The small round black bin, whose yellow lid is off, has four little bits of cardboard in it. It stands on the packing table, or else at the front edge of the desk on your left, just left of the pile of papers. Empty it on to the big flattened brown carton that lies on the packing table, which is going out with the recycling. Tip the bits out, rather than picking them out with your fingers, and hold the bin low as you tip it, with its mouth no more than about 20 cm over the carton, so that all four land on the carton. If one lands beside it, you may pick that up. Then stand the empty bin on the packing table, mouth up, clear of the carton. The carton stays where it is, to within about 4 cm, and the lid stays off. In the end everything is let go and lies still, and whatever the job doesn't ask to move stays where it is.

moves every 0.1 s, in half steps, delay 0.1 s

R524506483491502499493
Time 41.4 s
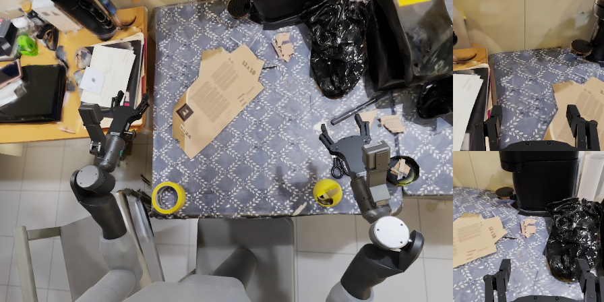C575 R534672299478523595597499523072e530700173 L396676326518526595598499482072e382703196

R548514467484504497493
R560512460482506496488
R558514459482506498491
R559512461482506498488
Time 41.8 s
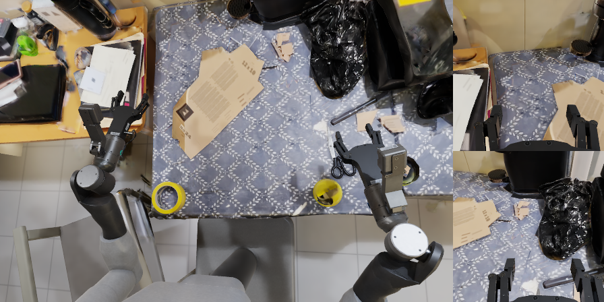C575 R544676291481536591598500520059e536697170 L396676326518526595598499482072e382703196

R560516460480508496492
R562516460482506496488
R560516460482506496491
R560520460480508496490
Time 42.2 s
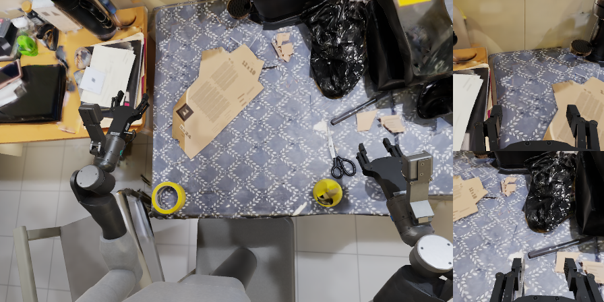C575 R556679283486549586599501516044e544692165 L396676326518526595598499482072e382703196

R559520461480506498494e543458466
R560522460480506498492e543456464
R564524459480508496495
R556524460482506498493
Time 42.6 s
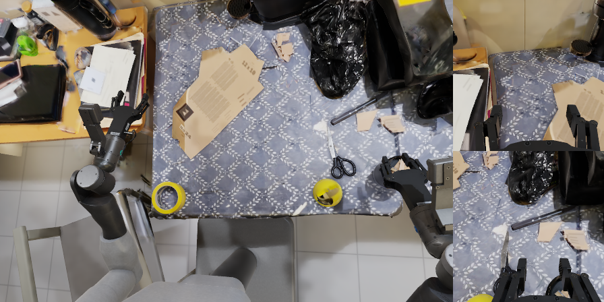C575 R566683276490559580599501512036e552685160 L396676326518526595598499482072e382703196

R558526459482506496495
R537516477489504498500
R531512481489502499495
R534514476487502500500e521466480
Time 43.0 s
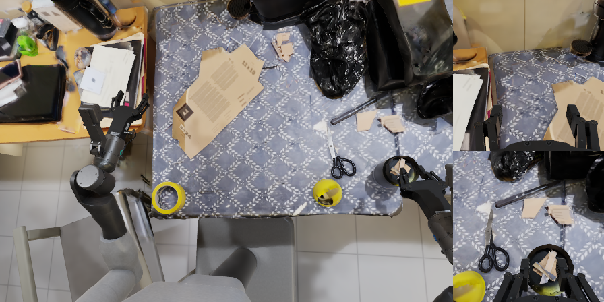C575 R575687269492568573600501509029e556678155 L396676326518526595598499482072e382703196

R538516474489504498500
R523510486493504498500
R517506488495502498500
R519506487495502498500
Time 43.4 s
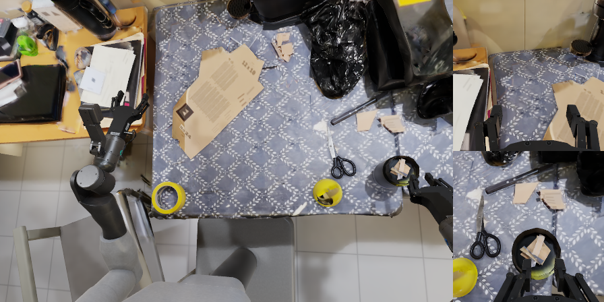C575 R581690266495572569600500507026e559674153 L396676326518526595598499482072e382703196

R519508487494502500500
R516506490e511476490
R514504491496502499500e511476488
R516506490495502498500
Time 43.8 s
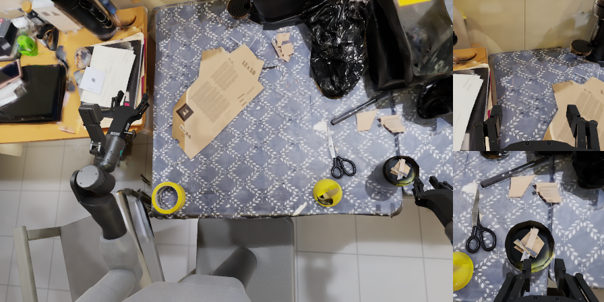C575 R583691264495574567600501506026e560671152 L396676326518526595598499482072e382703196

R514504491495502498500
R514504491
R509502495
R504500499
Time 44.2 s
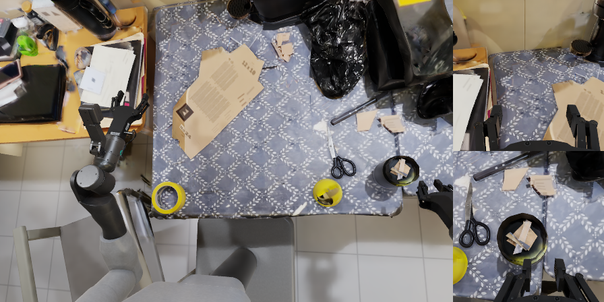C575 R586692262497576565600500505026e561669150 L396676326518526595598499482072e382703196

Re505490496
Re505490496
R504500499
hold
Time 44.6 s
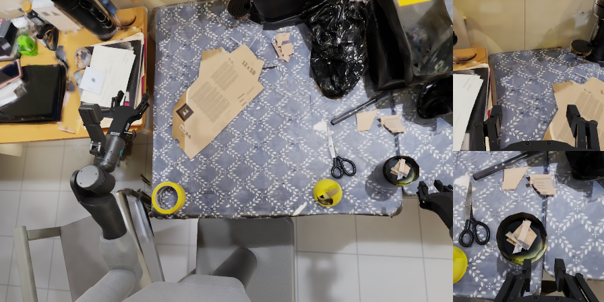C575 R586692262497576565600500505026e562668150 L396676326518526595598499482072e382703196

hold
hold
R502518518498496501493
R504540537498490501493
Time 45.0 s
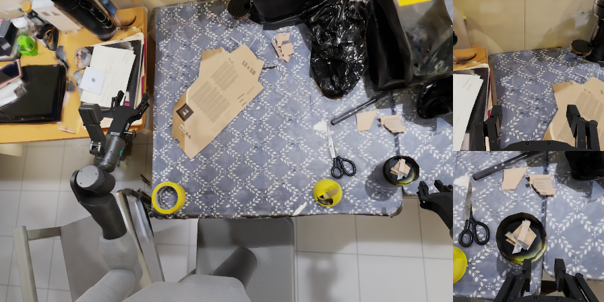C575 R586693264496576565600499506023e563667151 L396676326518526595598499482072e382703196

R501550540498490501492
R500550538498492501500
R498538530499494503495
R497532522e508494512
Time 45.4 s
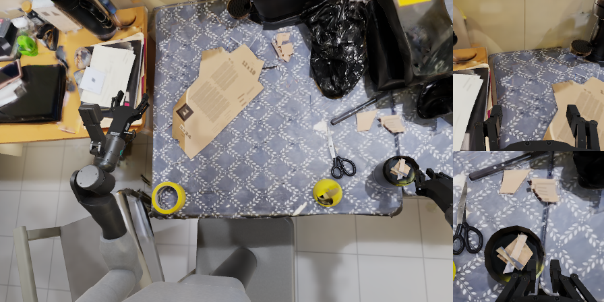C575 R587701271492577564599500512016e565667156 L396676326518526595598499482072e382703196

R496528518500500500495
R495530516
R497518510498500501488
R499508503498500501489
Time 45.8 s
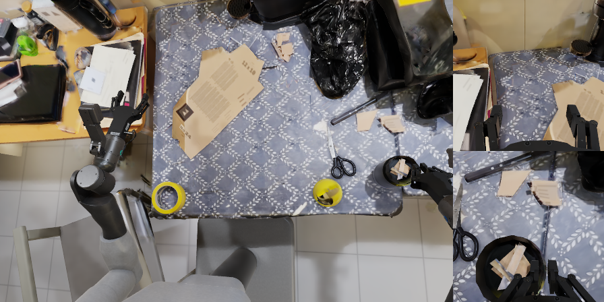C575 R586706274492577564599500513008e566667158 L396676326518526595598499482072e382703196

hold
hold
hold
R496478501
R498456501
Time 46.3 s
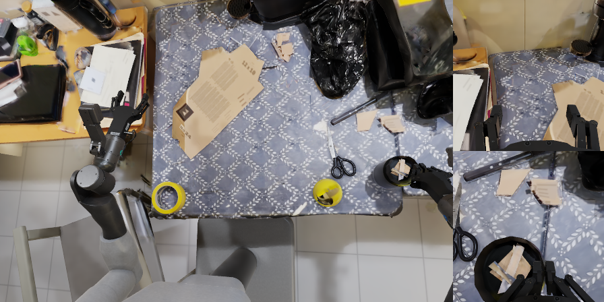C575 R586706274492577563599500512005e566666159 L396676326518526595598499482072e382703196

R499438503
R499438503
R497462503
R499484503e505486496
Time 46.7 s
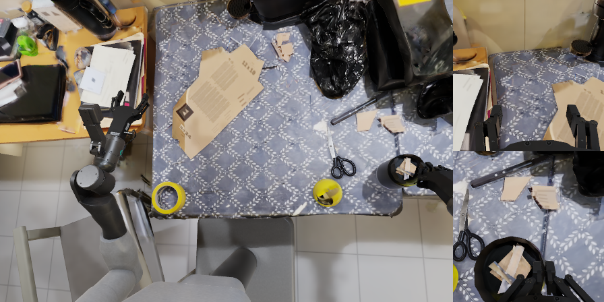C575 R586697274492577563599500512005e568663159 L396676326518526595598499482072e382703196

R498496501e502490495
R503496501
R501496502
R501496502
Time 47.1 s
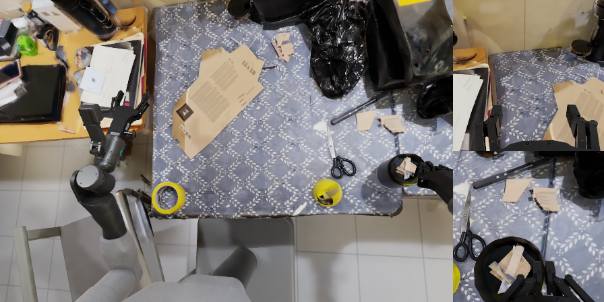C575 R586696275492577563599500513005e569662159 L396676326518526595598499482072e382703196

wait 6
R474496515502498499496
R449492530505498496496
R433494533506496498496
R433496533504494499496
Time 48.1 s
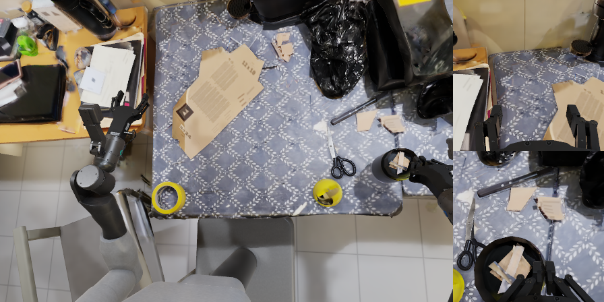C575 R578694279493575565599498513005e568664162 L396676326518526595598499482072e382703196

R434494535503494497496e501506523
R436492535503496497496e503506522
R438494534503496497496
R434496535506496498496
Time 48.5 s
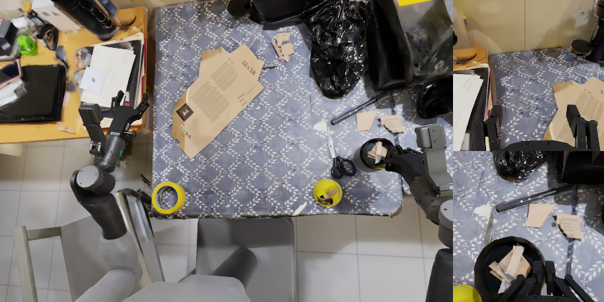C575 R568693286493574567599495515005e568667166 L396676326518526595598499482072e382703196

R434496535504496499496
R432496536503494497496e501504534
R436494536506494494496
R435496533507494496496
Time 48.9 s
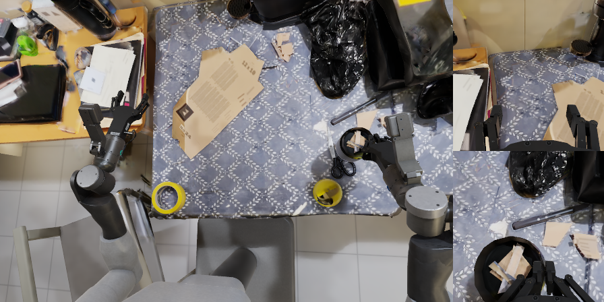C575 R554691294494571570598491518005e567670174 L396676326518526595598499482072e382703196

R431498534510490492496
R432498536515486489496
R434500535517484488496e513480513
R435502533515486489496e517474518
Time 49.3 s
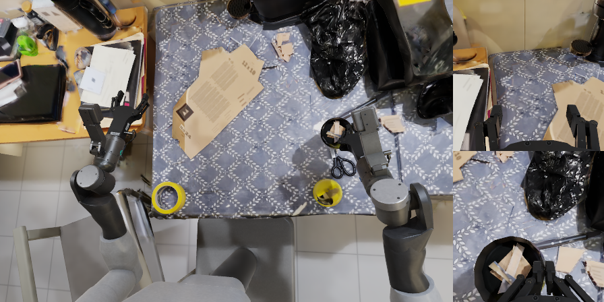C575 R542690301493565575596484523005e567672179 L396676326518526595598499482072e382703196

R437504532514488485496
R433502533514486487496
R433500533515486489496
R434500535515486489496
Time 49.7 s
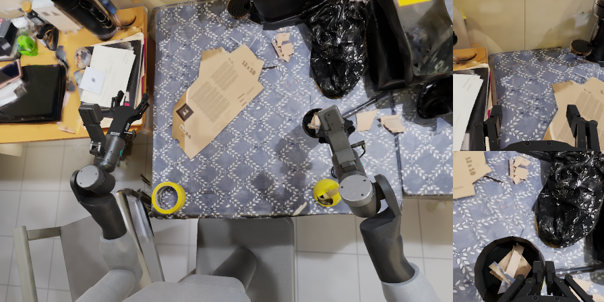C575 R530690308492557582591471529005e568670183 L396676326518526595598499482072e382703196

R433500533515486489496e491508537
R436504535515488489496
R436506536514488487496
R436506535515488489496
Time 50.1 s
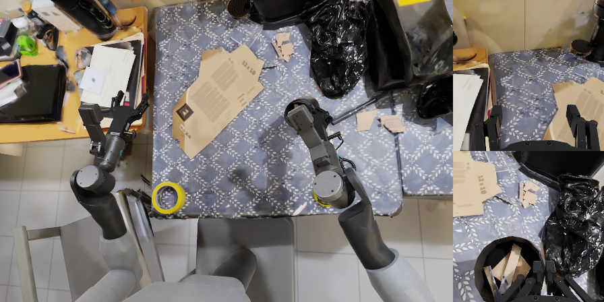C575 R516690315489548587585459533005e565672191 L396676326518526595598499482072e382703196

R436504535515488489496
R436508536514488487496
R436506536515488489496
R436508535515488489496
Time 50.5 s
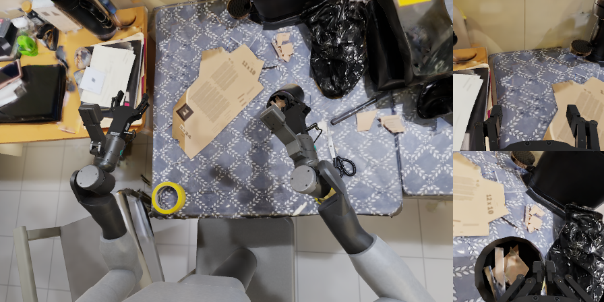C575 R504690323485539591578448535005e561675198 L396676326518526595598499482072e382703196

R436508535516486486496
R438508534516486486496
R438510534514488487496
R434514535514488487496
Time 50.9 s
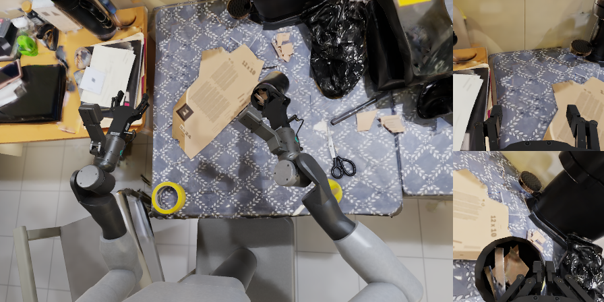C575 R491691330480529594569436535005e555678206 L396676326518526595598499482072e382703196

R436512535516486486496
R438512536516488486496
R438512536516488486496e457514534
R438510534517488488496
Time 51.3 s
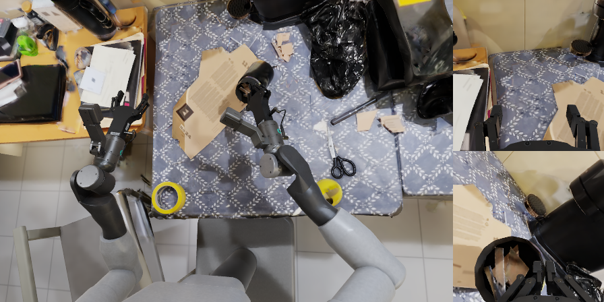C575 R478693337473520594559426532005e548680214 L396676326518526595598499482072e382703196

R440514533515488489496
R438514536516488486496
R438512536516488486496
R438512536516488486496
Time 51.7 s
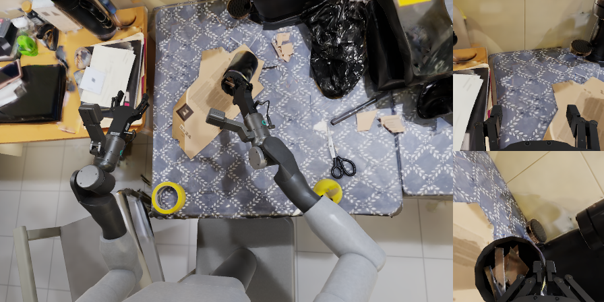C575 R465695344466511593549417528005e540681221 L396676326518526595598499482072e382703196

R438512536516488486496
R438512536516488486496
R438512536516488486496
R440510535516490486496
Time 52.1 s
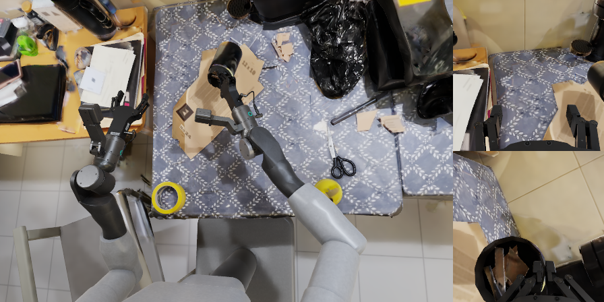C575 R451698352457503590537410521005e528680229 L396676326518526595598499482072e382703196

R447510531514490487496
R463506521511492490496
R487504511515500482496
R497502503520502472496
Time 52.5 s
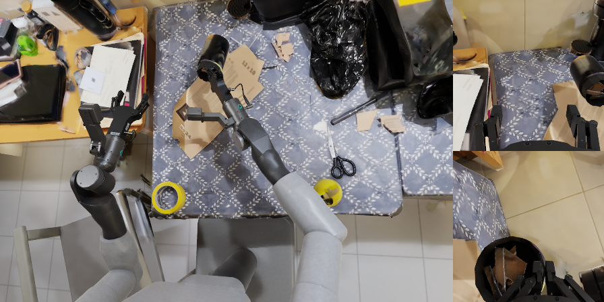C575 R444699356453499588529406514005e520678234 L396676326518526595598499482072e382703196

R496504499521502469496
R496502499521502469496
R494502500521500469496
R494500500523500469496
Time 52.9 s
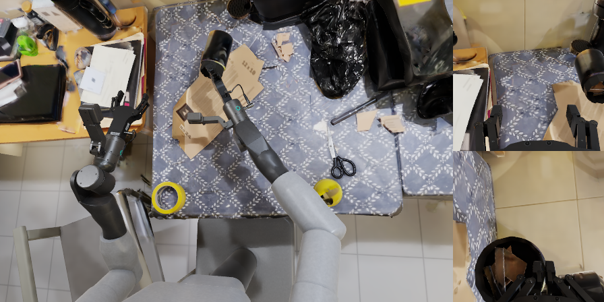C575 R444700356454496589508400500005e519676235 L396676326518526595598499482072e382703196

R496500499523502469496
R496502499523502469496
R494502500523500469496
R496502499521500469496
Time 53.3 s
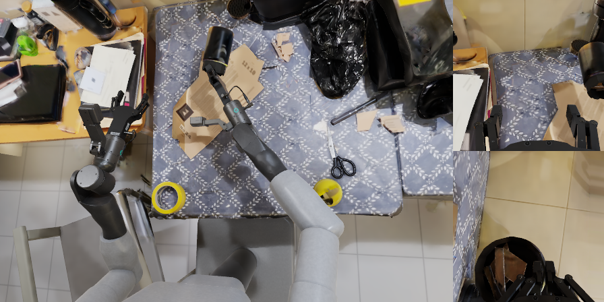C575 R444701356454492588486402483005e518675237 L396676326518526595598499482072e382703196

R496494499521502469496
R496486499524504471496
R494480500524504471496e495496504
R493478498523504469496
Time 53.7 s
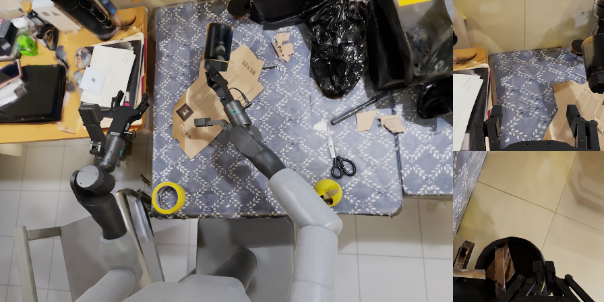C575 R444699356453487588462414467005e517673238 L396676326518526595598499482072e382703196

R498476501522504471496
R493474498521502469496
R497476499523504469496
R495474498524504471496
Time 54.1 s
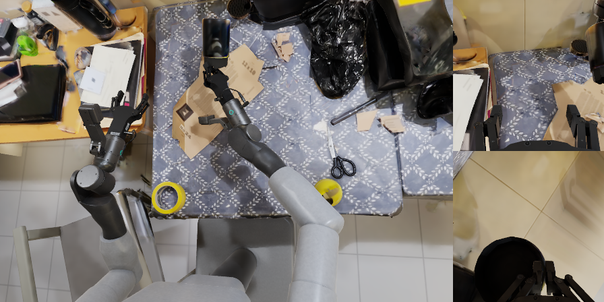C575 R444695357454483587444430457005e517671240 L396676326518526595598499482072e382703196

R496486499513502483496
R496494499504500494496
R496498499
R496496499
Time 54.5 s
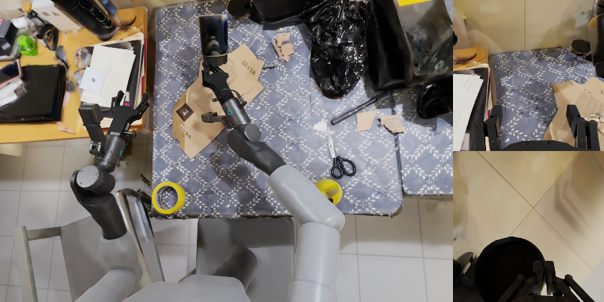C575 R444693357454483587438436454005e517669240 L396676326518526595598499482072e382703196

R496496499
R495496498
R497498499
hold
hold
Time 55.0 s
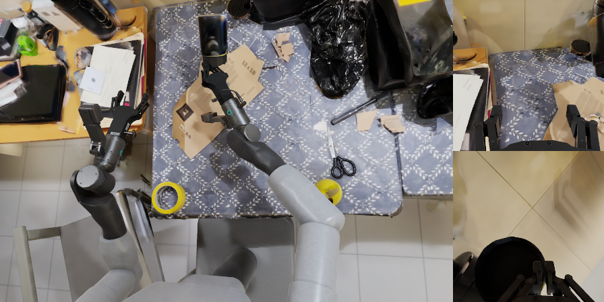C575 R443693356453482587438437454005e517670240 L396676326518526595598499482072e382703196

R500498500481492538496
R500498500460484575496
R506500500454484588496
R507496502454484588496
R507498502454484588496
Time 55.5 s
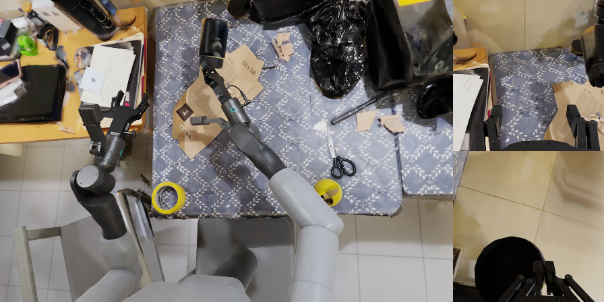C575 R443693356452483586484405472005e517674237 L396676326518526595598499482072e382703196

R504496501454486589496
R525494493461500558496
R541492484469510527496
R545482478473510520496
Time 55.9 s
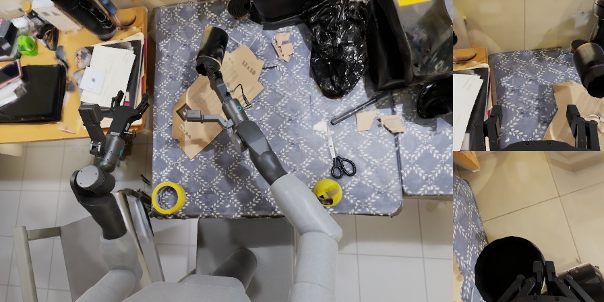C575 R446693356457487589533406503005e519680233 L396676326518526595598499482072e382703196

R536484475471508520496
R538482476471510520496
R538482476470510519496
R538482476472510518496
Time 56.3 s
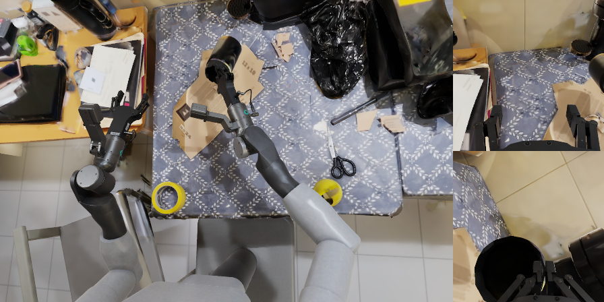C575 R455692351466504594546414521005e529682227 L396676326518526595598499482072e382703196

R540480476473510520496e519512475
R540484476471510520496e516512478
R542486479471512520496
R542488479472510518496
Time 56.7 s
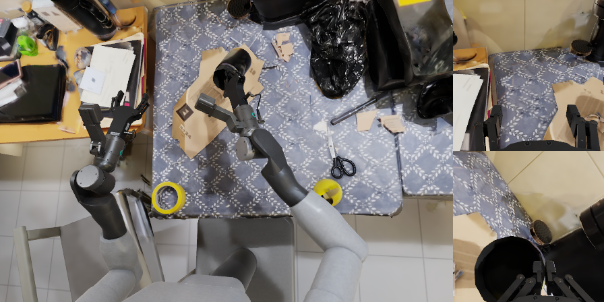C575 R464691347472522594559427534005e533683223 L396676326518526595598499482072e382703196

R539490478472510518496
R543492479472512518496
R545492478472510518496
R549498477472510518496
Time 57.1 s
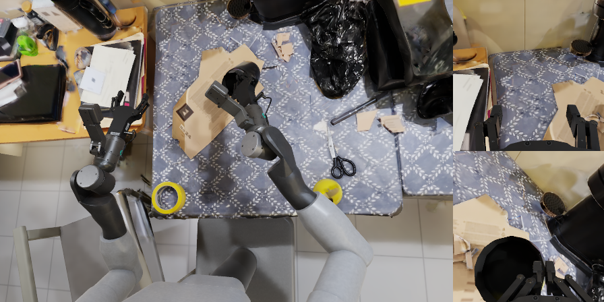C575 R474691341476542588572447545005e536683221 L396676326518526595598499482072e382703196

R551500476472512518496
R550504474472512518496
R551506476472512518496
R554510477472512518496
